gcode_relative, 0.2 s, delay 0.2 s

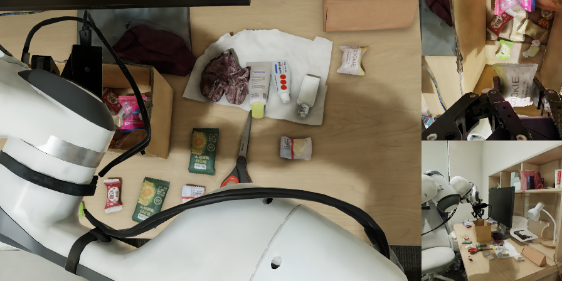R 706 460 193, 26 17 -95, -95 20 -23, 39. Camera 469 132 868, 19 12 -97, -14 -98 -15

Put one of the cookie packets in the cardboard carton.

G91 G1 X1.5 Y1.2 Z0.9 A0.2 B-0.2 C0.1 S41.0
